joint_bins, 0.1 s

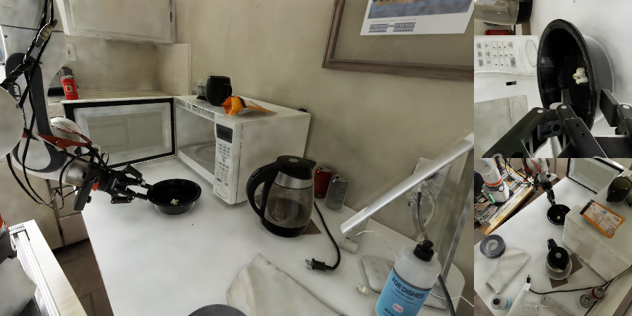R joints 49 28 4 -147 -93 112 83, 380 163 66, 76 -49 -42, -37 21 -91, 37. Camera 69 -478 483, 70 60 -39, 67 -74 7

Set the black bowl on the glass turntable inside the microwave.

128 128 128 128 128 128 128 104
